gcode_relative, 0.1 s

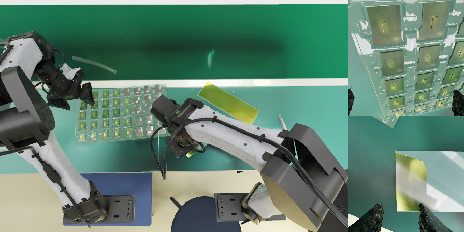R 183 -33 40, -3 -4 -100, 57 -82 1, 36. L 334 325 47, -22 -24 -95, 6 -97 23, 94. Camera 25 11 722, 36 -1 -93, -2 -100 1

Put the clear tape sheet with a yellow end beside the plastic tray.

T1 G91 G1 X0.7 Y0.0 Z-4.3 A0.0 B0.0 C0.0 S34.5
T2 G91 G1 X0.4 Y0.5 Z-1.0
